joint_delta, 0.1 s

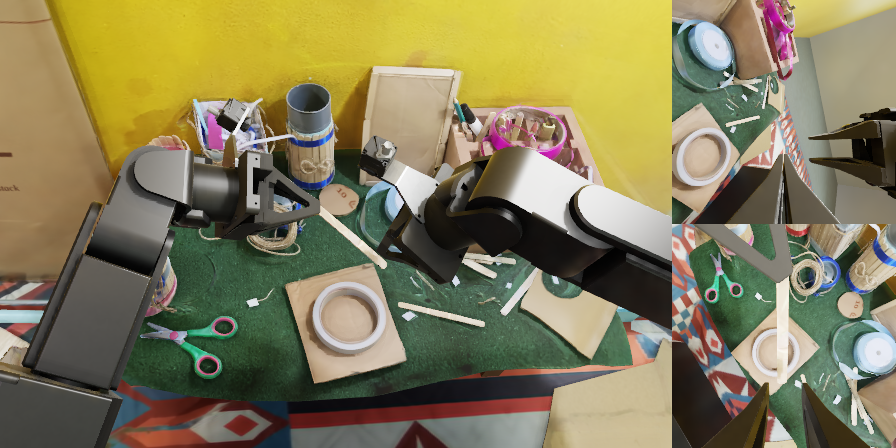R joints -66 28 71 -96 -67 -7 69, 490 -29 213, 29 41 -87, 83 -56 1, 25. L joints 45 -19 -30 73 97 7 -74, 539 57 214, 7 -92 -39, -27 -39 88, 0. Camera 184 93 738, 53 -10 -84, -10 -99 6

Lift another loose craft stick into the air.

R532555495494495552456500 L524456466521490501503499
